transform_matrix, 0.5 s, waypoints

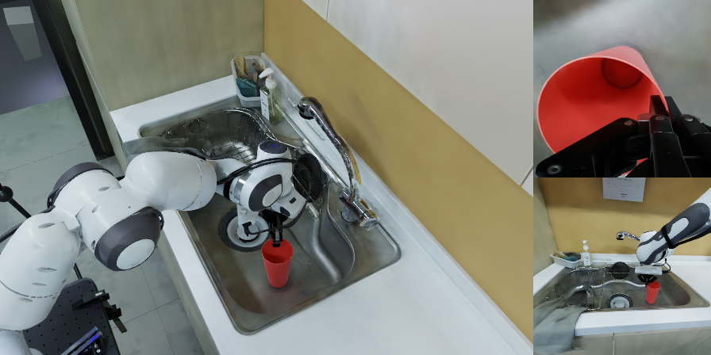R 665 116 -54, -4 -15 -99, 43 89 -15, 4. Camera 273 -499 1059, 33 57 -75, 87 -49 1
matrix: -0.902 0.430 -0.042 0.665 0.432 0.890 -0.148 0.116 -0.026 -0.151 -0.988 -0.054; gripper: 0.004

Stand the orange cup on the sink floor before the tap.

matrix: -0.909 0.413 -0.056 0.669 0.416 0.898 -0.141 0.115 -0.008 -0.152 -0.988 -0.062; gripper: 0.000
